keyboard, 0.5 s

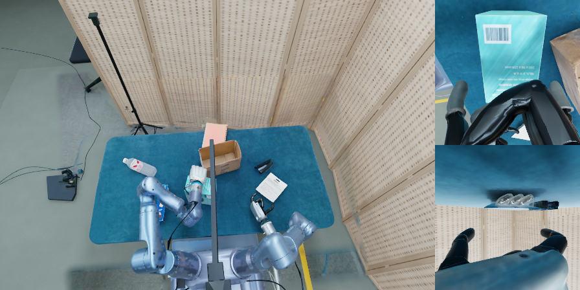R 243 1303 477, 58 31 75, -79 0 61, 99, tips 10 72 135, 5 156 140, -8 83 87, -26 81 81, -40 82 67. L -108 1172 525, 12 99 -2, 16 0 99, 99, tips 20 73 130, 31 162 133, 33 87 88, 41 86 64, 54 83 52. Camera 1383, -1 84 54, 100 1 0

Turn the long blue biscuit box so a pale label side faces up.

R> z5 L> a44 r4 w32 i2 e10 j4 x2
